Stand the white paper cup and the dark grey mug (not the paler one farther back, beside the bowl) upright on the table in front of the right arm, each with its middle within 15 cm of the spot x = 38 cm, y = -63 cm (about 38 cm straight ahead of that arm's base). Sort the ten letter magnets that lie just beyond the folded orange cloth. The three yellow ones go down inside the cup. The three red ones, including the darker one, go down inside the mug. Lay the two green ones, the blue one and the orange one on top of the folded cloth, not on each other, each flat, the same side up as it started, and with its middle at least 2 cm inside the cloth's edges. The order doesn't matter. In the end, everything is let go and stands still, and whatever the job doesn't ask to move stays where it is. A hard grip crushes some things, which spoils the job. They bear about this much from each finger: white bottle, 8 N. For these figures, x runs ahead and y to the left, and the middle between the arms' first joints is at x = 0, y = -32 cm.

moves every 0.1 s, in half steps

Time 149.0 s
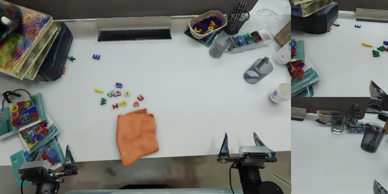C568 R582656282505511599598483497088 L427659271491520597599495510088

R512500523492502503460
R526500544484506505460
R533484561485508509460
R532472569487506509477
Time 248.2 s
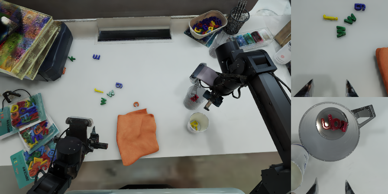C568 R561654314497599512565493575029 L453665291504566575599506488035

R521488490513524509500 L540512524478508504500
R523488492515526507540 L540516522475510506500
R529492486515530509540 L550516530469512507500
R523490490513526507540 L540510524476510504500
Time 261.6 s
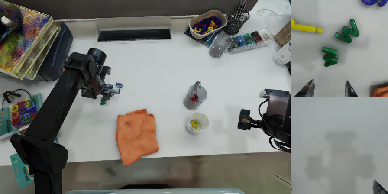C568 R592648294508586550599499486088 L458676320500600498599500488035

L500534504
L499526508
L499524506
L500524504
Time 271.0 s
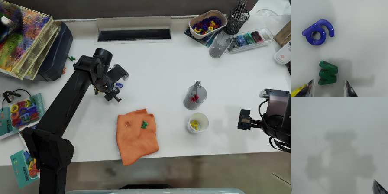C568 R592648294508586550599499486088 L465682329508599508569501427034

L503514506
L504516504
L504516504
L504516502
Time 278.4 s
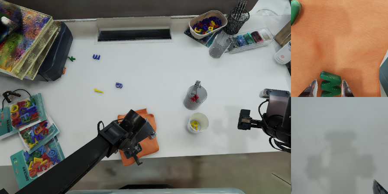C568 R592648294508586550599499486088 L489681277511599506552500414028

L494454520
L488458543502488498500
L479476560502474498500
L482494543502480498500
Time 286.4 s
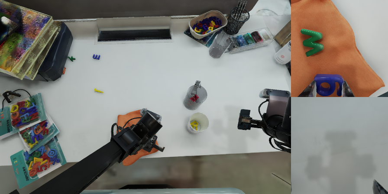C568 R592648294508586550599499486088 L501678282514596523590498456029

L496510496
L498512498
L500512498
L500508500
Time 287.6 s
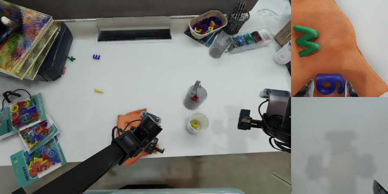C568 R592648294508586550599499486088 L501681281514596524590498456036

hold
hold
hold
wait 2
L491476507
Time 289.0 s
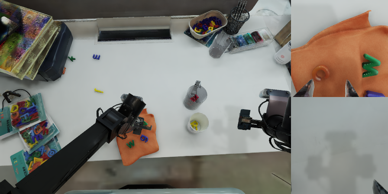C568 R592648294508586550599499486088 L487675296506597524598498481033

L447502550494472499486
L450502548494472497492
L450504548494472497500
L448504548494472497500
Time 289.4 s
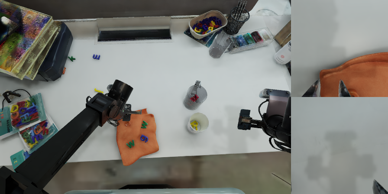C568 R592648294508586550599499486088 L477676306502597523600498499022

L450504546494472499500
L450502546494472499500
L448502548494472499500
L446502545494472499500
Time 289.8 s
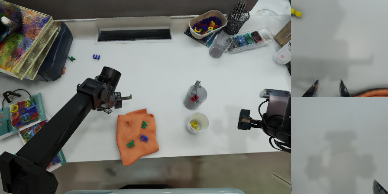C568 R592648294508586550599499486088 L468677316499598521598498517022

L446504545494472499500
L446504547494470499500
L446504545494472499500
L444504543492470499500
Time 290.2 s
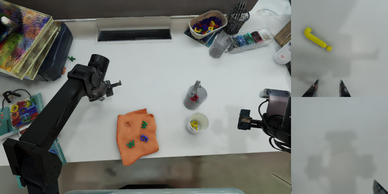C568 R592648294508586550599499486088 L458678327496598518594498535022

L446506541492470499500
L453506534494472499500
L464514523494480499500
L472516518496488500500
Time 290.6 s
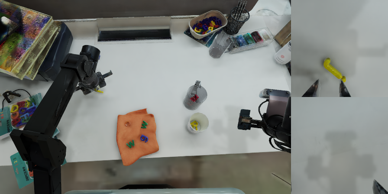C568 R592648294508586550599499486088 L450680334494599514587499549022

L479518514496492500500
L485512509498494500500
L492512503
L496512500
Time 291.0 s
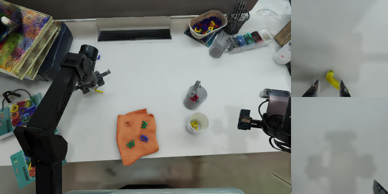C568 R592648294508586550599499486088 L448683336493599513586499551022

L498516500
L496516500
L496516502
L496516502
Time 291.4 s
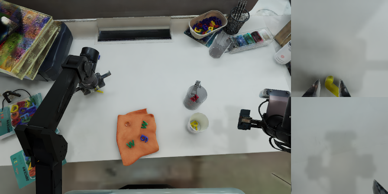C568 R592648294508586550599499486088 L448686336493599513586499552022

L496512500
L498504500
hold
hold
hold
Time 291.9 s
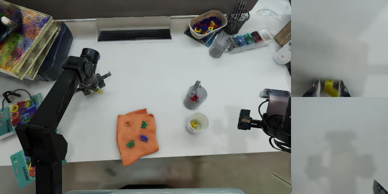C568 R592648294508586550599499486088 L448687336493599513586499552022

L498500500498500500485
L498500500498500500485
L498500498498500500493
hold
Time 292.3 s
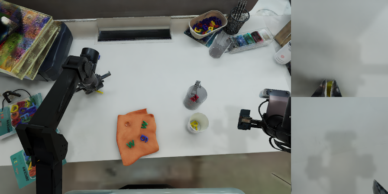C568 R592648294508586550599499486088 L448687336493599513586499552008

hold
hold
L500476500
L500454500
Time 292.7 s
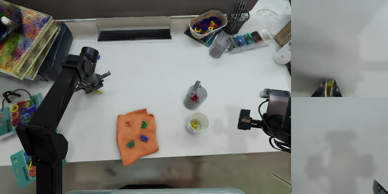C568 R592648294508586550599499486088 L448684336493599513586499552008

L500444498
L500450496
L501474494
L501494494
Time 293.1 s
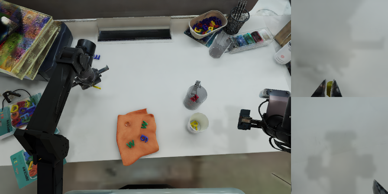C568 R592648294508586550599499486088 L447676336493599513586499552008

L500502496
hold
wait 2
L527494492504510500500
L552488482508518499500
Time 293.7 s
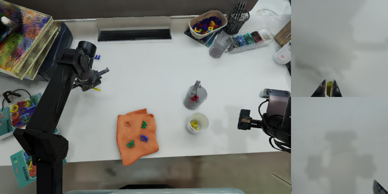C568 R592648294508586550599499486088 L449677334493599511586500550008

L570476482512524497500
L580468485516526497500
L576472483514526497500
L547482490510518499500
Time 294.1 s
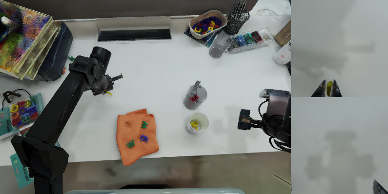C568 R592648294508586550599499486088 L462674329497598519593496536008

L547480492510518499500
L560480485512522499500
L570474480514524497500
L555478489512518497500
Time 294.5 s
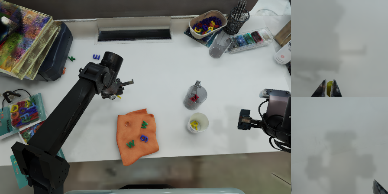C568 R592648294508586550599499486088 L473671326501597524597493523008

L551480490510518499500
L556480485510520499500
L568474480512524499500
L553478489510518499500
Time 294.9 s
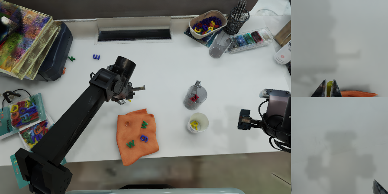C568 R592648294508586550599499486088 L484668322505596528599492510008

L549480490510518499500
L556478485512520499500
L568474480514524497500
L553478487512518497500
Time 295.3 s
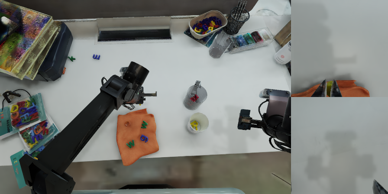C568 R592648294508586550599499486088 L494666318510594532600491497008

L549480488510518499500
L557478487512520499500
L570472482514524497500
L555476487510518497500
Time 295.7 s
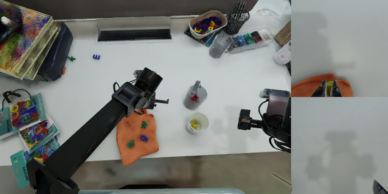C568 R592648294508586550599499486088 L505664314515593534598491484008

L551474490512518497500
L559474487512520497500
L570474482514524497500
L556480485510518497500
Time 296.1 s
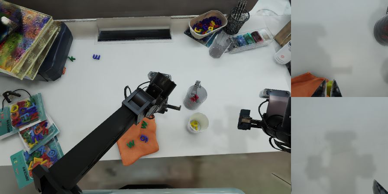C568 R592648294508586550599499486088 L516660310521590538595490471008

L551486488510518499500
L559482487512522499500
L572478482514526499500
L580480475514528497500
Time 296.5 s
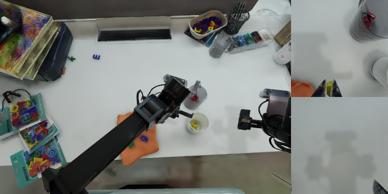C568 R592648294508586550599499486088 L526657307527588539590492458008

L576484479514528497500
L562488485512524497500
L564490485510522497500
L564494483510520497500
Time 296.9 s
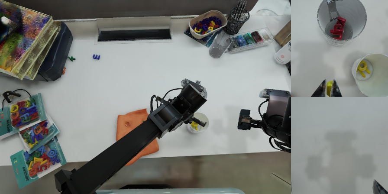C568 R592648294508586550599499486088 L538656303533585540583494444008

L562498481508518497500
L552496484508514497500
L539494491506510497500
L530494497506510497500
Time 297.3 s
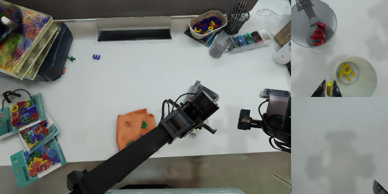C568 R592648294508586550599499486088 L546657300537584540578495437008

L526496496506508499500
L527498494504508498500
L525496494504508498500
L520498496504506498500
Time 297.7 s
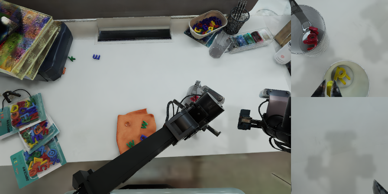C568 R592648294508586550599499486088 L549657299539583540575496434008

L520498496504506498500
L521496494504506496500
L516496497504506496500
L512496499
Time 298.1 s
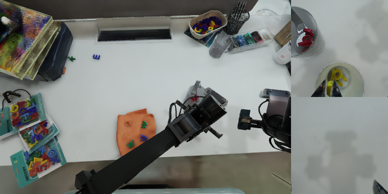C568 R592648294508586550599499486088 L551658298540583539573497432008

L510492501
L508492501
L508492501
L506494501
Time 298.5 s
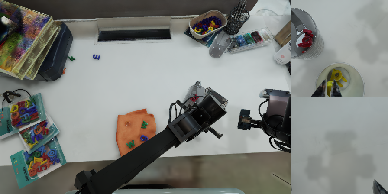C568 R592648294508586550599499486088 L552657298540582540573497432008

L506494501
L504496500
hold
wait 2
L502516498498500504500
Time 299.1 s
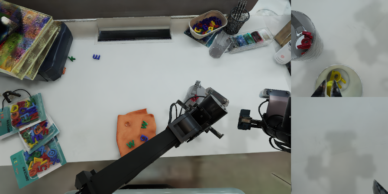C568 R592648294508586550599499486088 L553657298541582540573497431008

L504534496493500507500
L505548494491500511500
L503550494491500511500
L503538494493500509500
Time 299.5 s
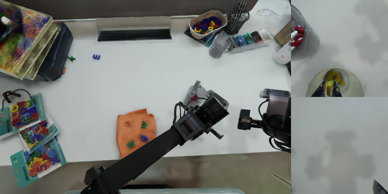C568 R592648294508586550599499486088 L554664298538585537572498431008

L502524496495500506500
L502520496
L502518498
L504520498
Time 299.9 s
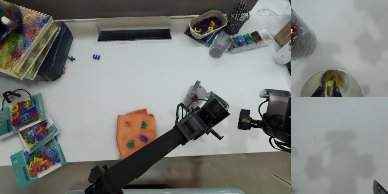C568 R592648294508586550599499486088 L555666298536586536572498431008

L506520499
L506518499
L502518498
L500516500
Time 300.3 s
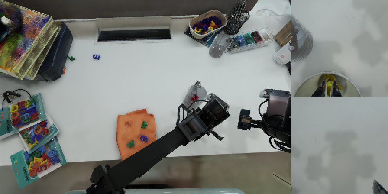C568 R592648294508586550599499486088 L556669298536586535572498430008

L498512500498498502505
L498504500498498502505
L498506500
L496508500
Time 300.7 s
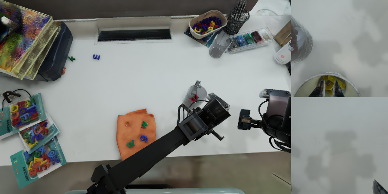C568 R592648294508586550599499486088 L556669298536586535572498430011

L496508498
L496506500
hold
hold
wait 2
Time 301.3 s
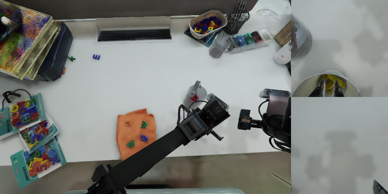C568 R592648294508586550599499486088 L556670297535587535572498431011

hold
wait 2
L500470500505500494500
L500442500507500491500
L487408493507500491500
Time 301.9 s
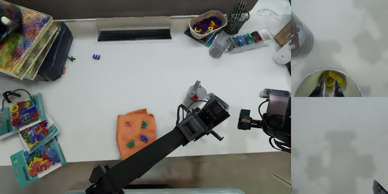C568 R592648294508586550599499486088 L555665297537586536572498431011

L473390482507500493500
L449402463500500502540
L434418450495500510540
L438444454495500510540
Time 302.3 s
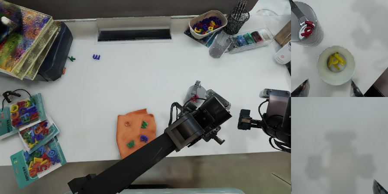C568 R592648294508586550599499486088 L547648291536586536572498431051

L449458463497500506540
L473476482500500502530
L491488493500500500514
L498498498
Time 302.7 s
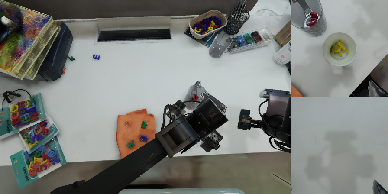C568 R592648294508586550599499486088 L542644288535587535572499431087

hold
hold
L498496498
L498496498
L500496498
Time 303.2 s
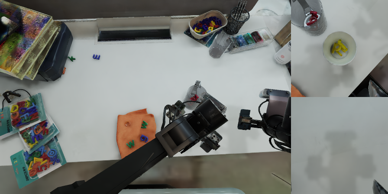C568 R592648294508586550599499486088 L542644288535587535572499431087

L500496498
hold
hold
hold
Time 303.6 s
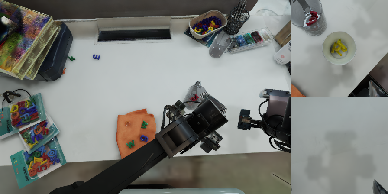C568 R592648294508586550599499486088 L542644287535587535572499431087

hold
hold
hold
hold
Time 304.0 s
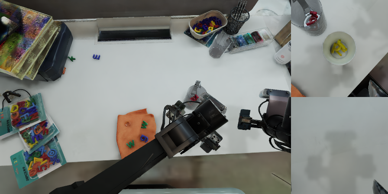C568 R592648294508586550599499486088 L542644287535587535572499431087

hold
hold
hold
hold
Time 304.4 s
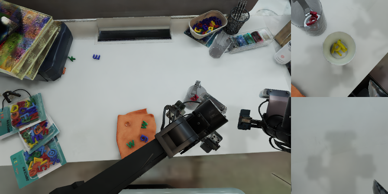C568 R592648294508586550599499486088 L542644287535587535572499431087

hold
hold
hold
hold
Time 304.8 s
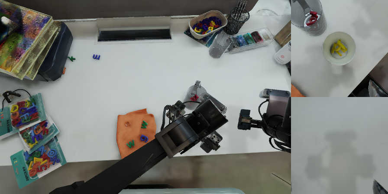C568 R592648294508586550599499486088 L542644287535587535572499431087

done
